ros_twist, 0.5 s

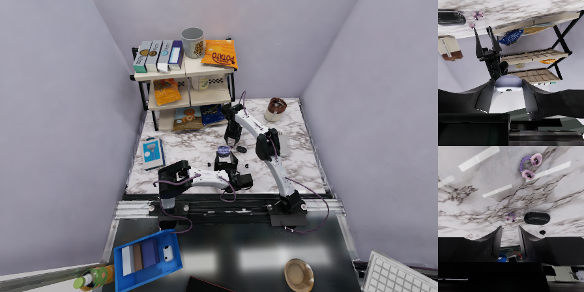R 377 -36 48, -3 -1 -100, -26 -96 2, 38. L 236 19 165, 91 17 -38, -12 98 15, 63. Camera -166 47 964, 49 0 -87, -1 -100 0

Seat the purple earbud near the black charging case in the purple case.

right_twist: {linear: {x: -0.002, y: -0.002, z: -0.033}, angular: {x: 0.01, y: -0.01, z: -0.03}}
right_gripper: {position: 0.038}
left_twist: {linear: {x: 0.000, y: 0.000, z: 0.000}, angular: {x: 0.00, y: 0.00, z: 0.00}}
left_gripper: {position: 0.022}
